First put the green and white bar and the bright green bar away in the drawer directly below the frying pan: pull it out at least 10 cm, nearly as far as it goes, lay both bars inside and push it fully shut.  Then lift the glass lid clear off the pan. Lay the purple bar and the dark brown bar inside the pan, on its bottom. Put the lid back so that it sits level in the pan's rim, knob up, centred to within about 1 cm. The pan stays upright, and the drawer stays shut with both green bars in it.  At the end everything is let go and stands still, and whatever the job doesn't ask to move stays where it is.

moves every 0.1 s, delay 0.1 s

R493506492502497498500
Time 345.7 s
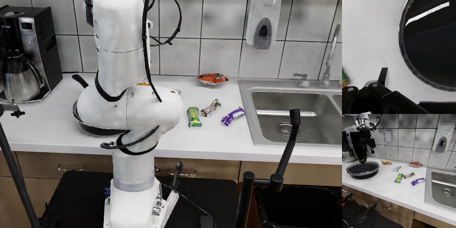C531 R463641543504600502405503530087e469526433

R486512484504494495500
R473522469507489490500
R464528457509485486500
R458531447511483484500
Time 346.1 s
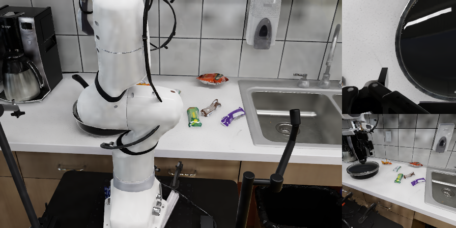C531 R458646539508600504403507523087e468526431

R457532443512483483500
R460533442512482483500
R462534444511482484500
R463536447509480486500
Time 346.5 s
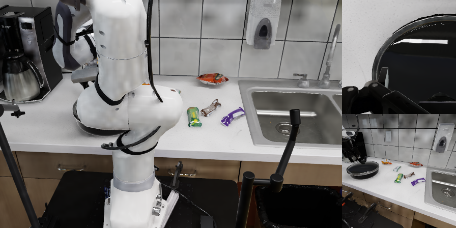C531 R442658523524596516403523505087e464527424

R462538450508479488500
R461542453505475491500
R459547455503473493500
R460552459500469495500
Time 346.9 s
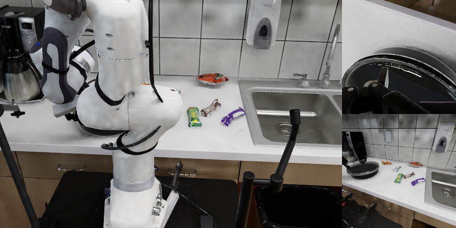C531 R430669507532590530409538484087e459528422

R458556462497467497500
R458557467494466499500
R454556472492465501500e517523632
R452555480492465500500e514536634
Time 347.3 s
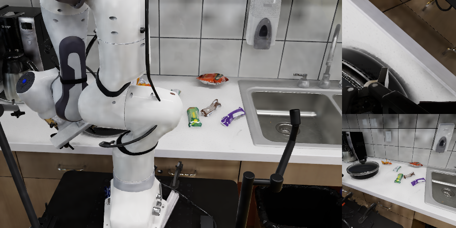C531 R422683495526587543424545453087e456529439

R453556485493465498500
R456558490494468493500
R457559493496469489500
R458559497496471484500
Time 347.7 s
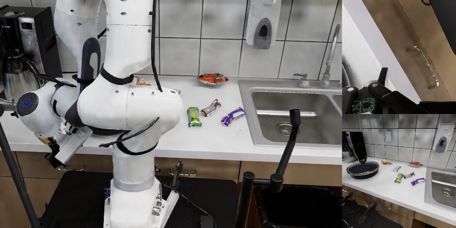C531 R411697491512588546448545427087e458538469

R459558501497472480500
R464551504497477480500
R470545506498481482500
R478534506498487486500
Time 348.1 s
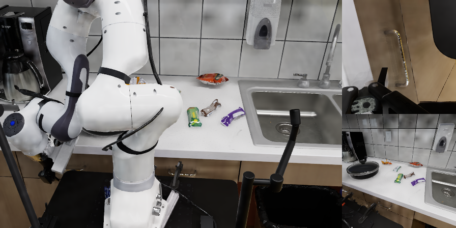C531 R400711491515587547477549416087e449554486

R486525506498491488500
R491516506499494491500
R494510506500496493500
R497506505500498495500
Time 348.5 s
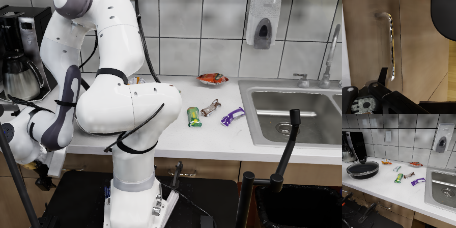C531 R395718492518586547490549414087e443564491

R499503504500499496500
R500502504500499497500
R500501504501499497500
R500501504
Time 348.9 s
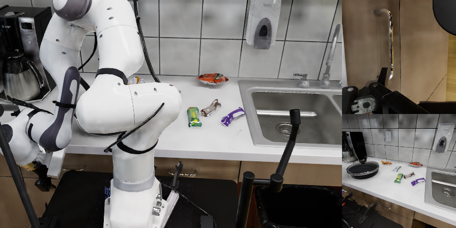C531 R395719492519586547492549413087e442565492

R500500503
hold
hold
hold
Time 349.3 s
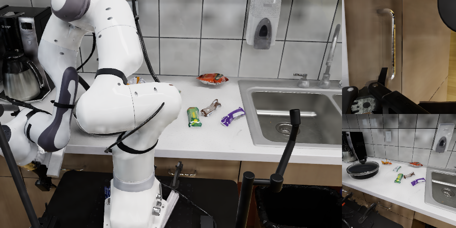C531 R395719493521585548494550413087e441565492

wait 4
R502510505
R504519510
R504527514
R503532515
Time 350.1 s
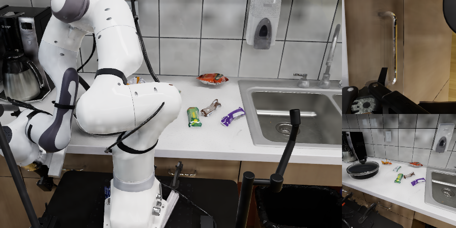C531 R396721494522585548494550414087e441567492

R501529513
R499524512
R497517507
R495512504
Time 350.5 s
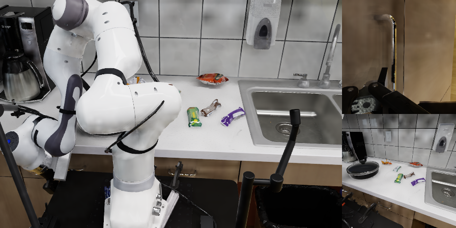C531 R399729498523585548494550414087e440573496

R494507493499499503500
R494504482498499503500
R493501468497499503500
R492501454495499504500
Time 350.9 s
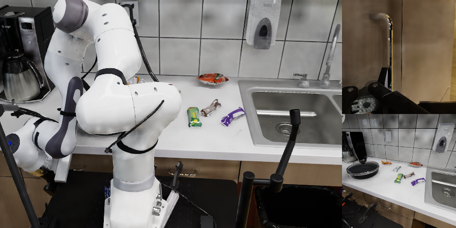C531 R399731498523585547495550413088e440575496

R491500439493499505500
R491500429492499505500
R490500425491500505500
R490500426491500505500
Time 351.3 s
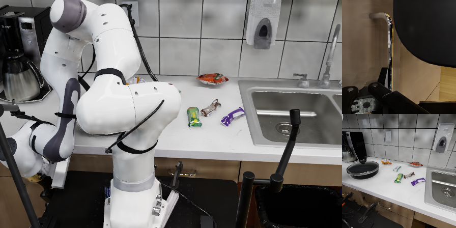C531 R398731487522587544495546412088e438575495

R491500433492500505500e484502492
R491500441493500505500e486502492
R492500453494501505500
R493500462494501504500
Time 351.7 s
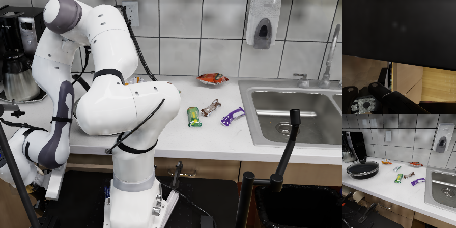C531 R397730472520589541496542409088e434575493

R493500470494502504500
R494500476495502504500
R494500478495502504500
R494500478495502504500
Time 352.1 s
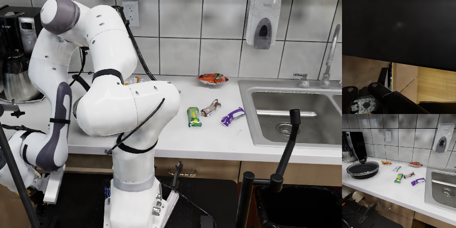C531 R396730468519590540496541409088e432575492

R494500478495502504500
R494500478495502504500
R494500478495502504500
R494500478495502504500
R494500478495502504500
R494500478495502504500
R496496488498501502500
R498492498500500500500
R496473494496500504500
R494455489492500509500
R495438490485502519500
R501428493479504526500
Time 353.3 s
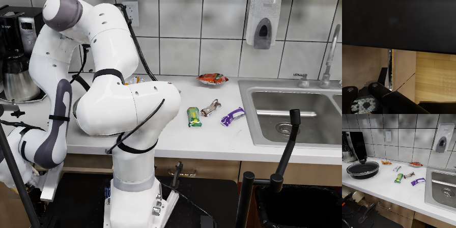C531 R393726466516592535493537407088e437571492

R516421515484512525500
R529418532489519520500e582408440
R538425548502524510500e552411415
R542433556511528501500
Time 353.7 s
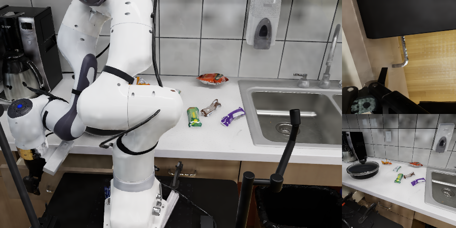C531 R392706470496599517472515405088e459552487

R543440560520530495500
R542444562524530493500
R548446563525529493500
R554448564524529494500
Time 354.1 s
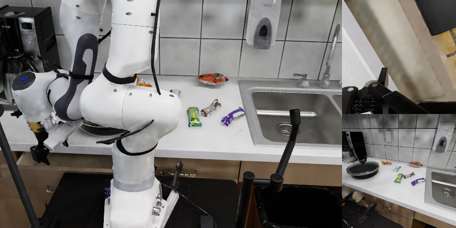C531 R401689488506596528444527422088e463535463

R564448562520527495500
R569448559516524496500
R574449553512520498500
R575451547508516501500
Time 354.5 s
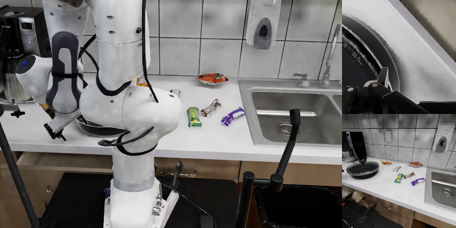C531 R417676506522590537426540446088e456528434

R579461539504514504500
R582470532501513506500
R584482527500512508500
R584491523499512510500
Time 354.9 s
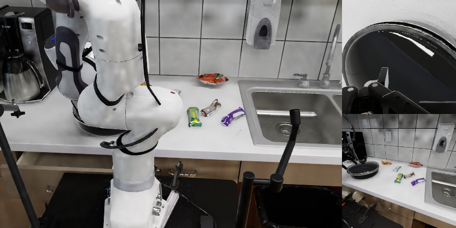C531 R440663520526590536417539461088e460528421

R584499520498511511500
R585504519497511512500
R584507519496511513500
R583510520496511513500
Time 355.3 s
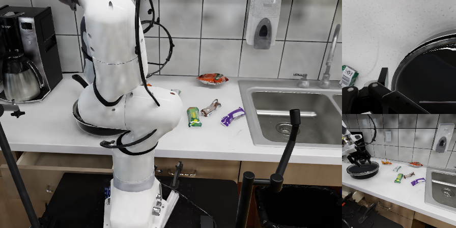C531 R466661528520593531409529472088e466527423

R581511522495511513500
R580511526495511512500
R578511529495511512500
R579512529494511511500
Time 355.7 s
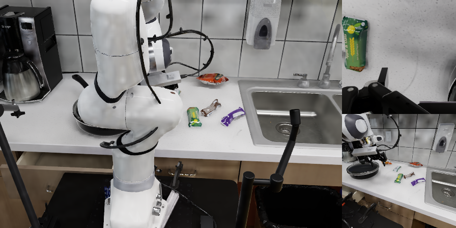C531 R492661533510596526402515484088e475526431

R576522527493511510500
R573530526492510509500
R556541521493507506500
R541548517494505503500
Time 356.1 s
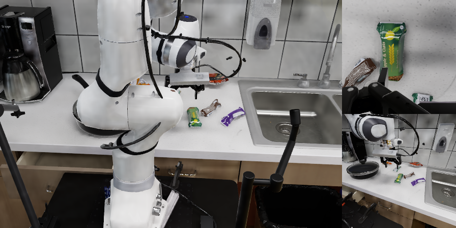C531 R514665539501598521400502496088e480528445

R524545511495502501500
R515538506496501500500
R510526504
R509517502
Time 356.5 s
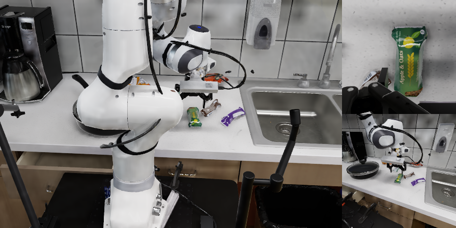C531 R520676542498599516400499499088e481532460

R508509501
R508505500
R507503500
R507502500
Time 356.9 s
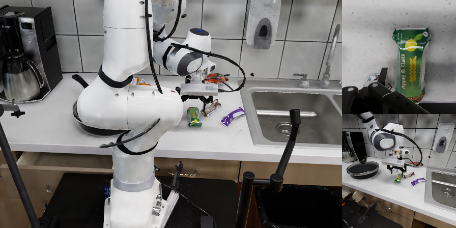C531 R521679543498599515400498499088e481534464

R506502500
R506503500
R505503499
R504503499
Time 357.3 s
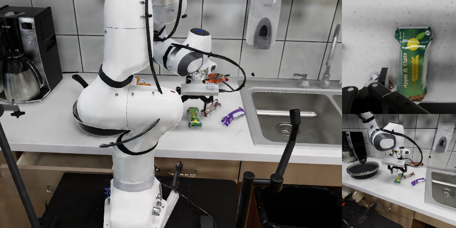C531 R522679543499599516400499499088e482534464

R502502499
hold
hold
hold
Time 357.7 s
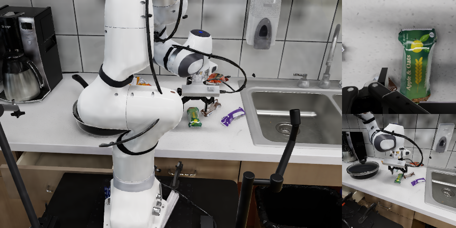C531 R523680543499599516400500499088e482534464

hold
R502505499505499500493
R505510498510498500493
R505519495511497500493
R506526492510497500500
R504525493507498500500
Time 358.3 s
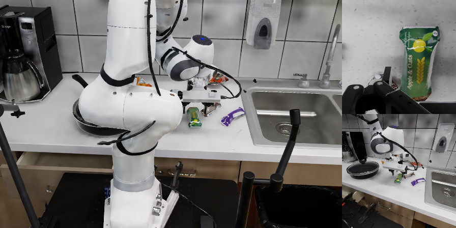C531 R523683543498596526400499498080e485535466

R503520497505498499500
R502513503504499499500
R502508506503499499500
R502504507
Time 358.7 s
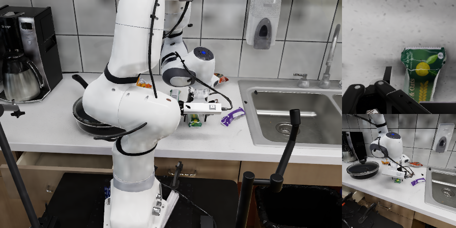C531 R523689540498595531400499497079e490538469

R503501506
R503499505
R502499505
R502499504501500499460
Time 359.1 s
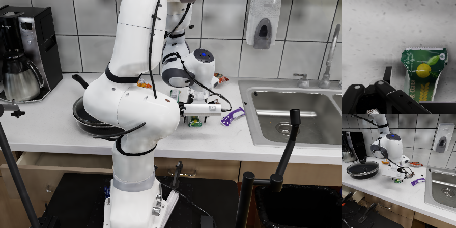C531 R523690541498595532400499497079e491539470

R502499504501500500460
R502500503500500500460
R502500502500500500460
R501490501500500500460
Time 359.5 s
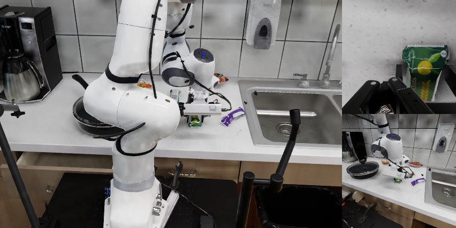C531 R524689542498595533400500497050e491539470

R501480500500500500460
R500464499500500500460
R497450497500501501460
R491448493500501502460
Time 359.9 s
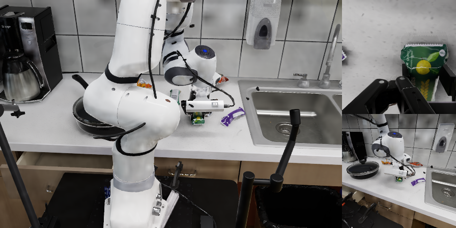C531 R527686544500595533400502496042e490538468

R487451489500501503490
R485463486499501504490
R486473485499501504490
R487482486498501503490
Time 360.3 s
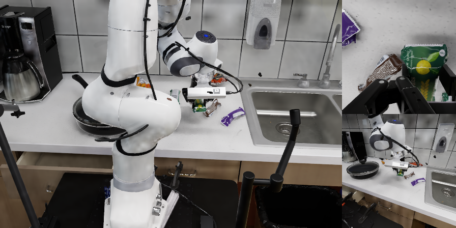C531 R527673545501594534400503495042e486533459

R488488487498501503490
R488492488498501503490
R488495489498501503490
R489496490498501503490
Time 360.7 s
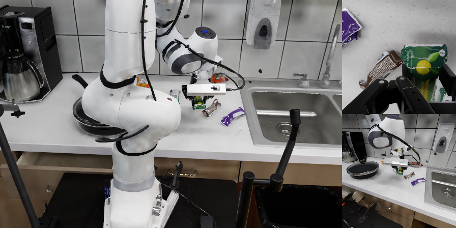C531 R527671544501594534400503496042e484531456

R489496490498501503490
R490496490498501503490
R491495492499500503490
R494495494
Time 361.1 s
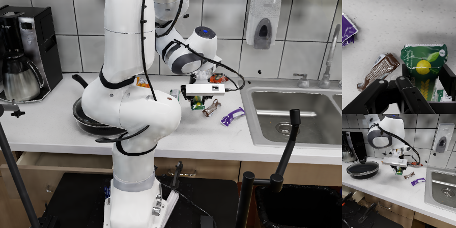C531 R525671543500595533400501496042e484531455

R497497497
hold
hold
R501502501
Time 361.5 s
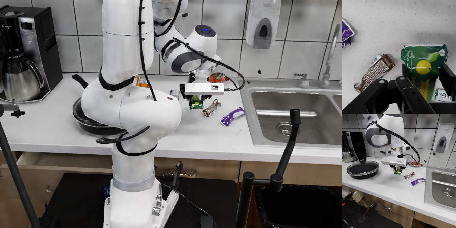C531 R524669541498595533400499496042e482530452

R501502501
R501502502
R501502502
R501502502
R501502502
R501502502
R501502502
R501502502
R501501502
R501500502
R501500502
